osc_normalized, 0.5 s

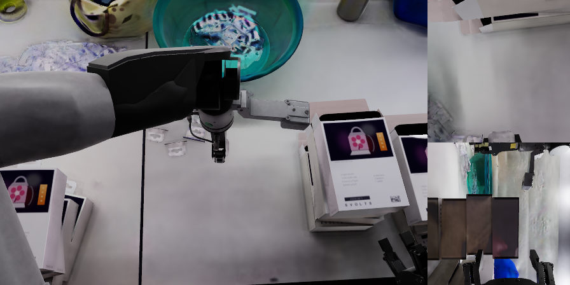R 195 -213 173, 95 30 0, 0 -1 100, 70. L 415 61 88, 4 -6 -100, -100 9 -4, 39. Camera 124 95 803, 38 -3 -92, -5 -100 1

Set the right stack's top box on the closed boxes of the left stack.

[0.000, 0.000, 0.000, 0.000, 0.000, 0.000, -1.00, 0.127, -0.237, 0.305, -0.235, -0.201, -0.428, 0.09]
